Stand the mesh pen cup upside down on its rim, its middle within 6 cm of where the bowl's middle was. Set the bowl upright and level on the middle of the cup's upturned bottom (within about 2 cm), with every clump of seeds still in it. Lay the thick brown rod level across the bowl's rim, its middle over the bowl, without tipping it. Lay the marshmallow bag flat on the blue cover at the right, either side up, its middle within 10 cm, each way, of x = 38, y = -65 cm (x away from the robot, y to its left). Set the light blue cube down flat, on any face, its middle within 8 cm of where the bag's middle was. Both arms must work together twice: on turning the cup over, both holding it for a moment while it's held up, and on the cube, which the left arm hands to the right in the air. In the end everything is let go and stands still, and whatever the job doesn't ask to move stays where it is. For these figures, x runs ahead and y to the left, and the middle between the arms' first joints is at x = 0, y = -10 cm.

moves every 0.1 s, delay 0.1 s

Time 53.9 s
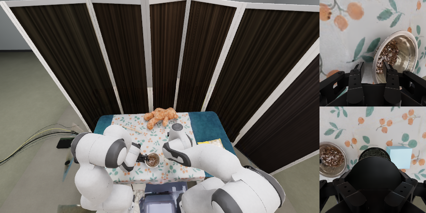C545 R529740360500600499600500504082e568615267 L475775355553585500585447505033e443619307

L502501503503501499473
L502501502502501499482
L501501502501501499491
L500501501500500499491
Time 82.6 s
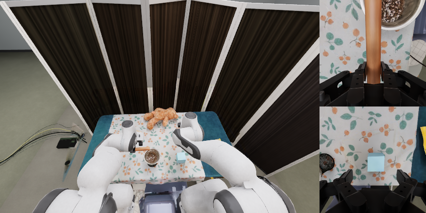C545 R548725370500600499600500504085e570616262 L454736361498600499507499400025e444617257

L539499490
L541499490
L546499490
L539498492
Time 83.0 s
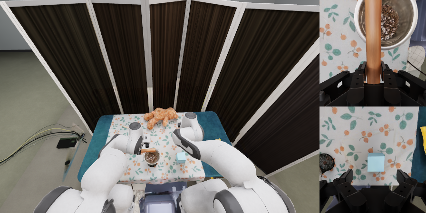C545 R548725370500600499600500504085e570616262 L467737358497600500507500400025e444618256

L541498493
L544499494500499497490
L546500494499499497490
L541506495498499497490
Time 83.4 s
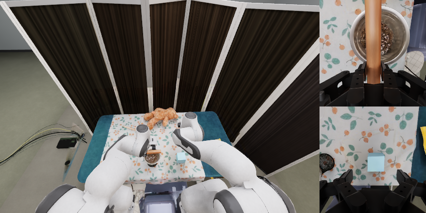C545 R548725370500600499600500504085e570616262 L478737356497600502507502400025e445617256

L534511496498499497490
L523516499498499497490
L515519500498499497490
L510518501498499497490
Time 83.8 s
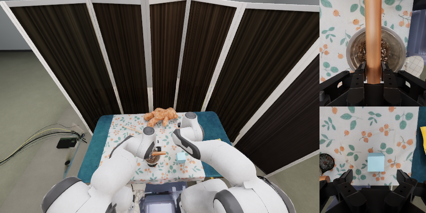C545 R548725370500600499600500504085e570616262 L485740355497600502507502400025e446617260

L507517501498499497490
L504512501498498498490
L502507501498498498490
L501503501499498498530
